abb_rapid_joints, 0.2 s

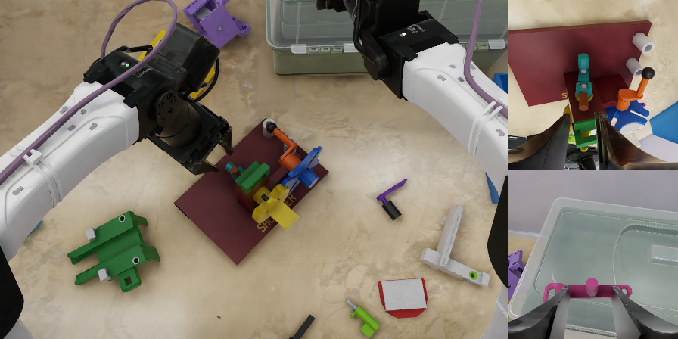R joints 20 112 91 6 11 2, 561 -113 235, 94 17 -28, 18 -98 0, 45. L joints -32 104 86 -56 2 -82, 313 65 131, 19 -16 -97, 74 -62 25, 29. Camera 1 1 849, 38 1 -93, 0 -100 -1
T_ROB_R: MoveAbsJ [20.0,111.9,90.6,6.3,11.2,2.3], vmax, fine, tool0;
T_ROB_R: g_MoveTo 44.6;
T_ROB_L: MoveAbsJ [-31.5,103.6,85.6,-56.1,2.0,-81.6], vmax, fine, tool0;
T_ROB_L: g_MoveTo 29.4;

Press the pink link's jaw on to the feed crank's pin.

T_ROB_R: MoveAbsJ [19.7,111.7,91.0,7.7,10.9,2.5], vmax, fine, tool0;
T_ROB_R: g_MoveTo 45.2;
T_ROB_L: g_MoveTo 29.9;
